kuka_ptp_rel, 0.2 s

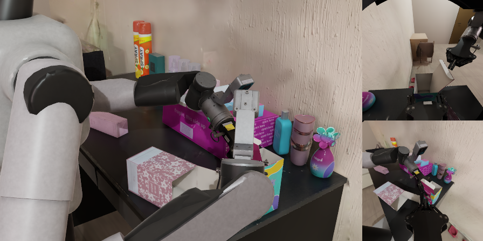R joints -27 26 34 -128 16 35 63, 358 -230 167, 65 64 -41, 70 -71 -1, 0. L joints -46 10 53 -72 -17 26 -53, 449 -181 100, 0 -87 -50, -100 0 0, 63. Camera -118 -704 559, 51 76 -41, 83 -56 0

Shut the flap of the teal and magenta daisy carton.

R: PTP_REL {A1 4.36, A2 2.39, A3 -4.72, A4 1.85, A5 0.76, A6 2.09, A7 -3.93}
L: PTP_REL {A1 -0.10, A2 -0.01, A3 -0.02, A4 -0.02, A5 0.04, A6 0.00, A7 0.02}
L: GRIP(52.7)
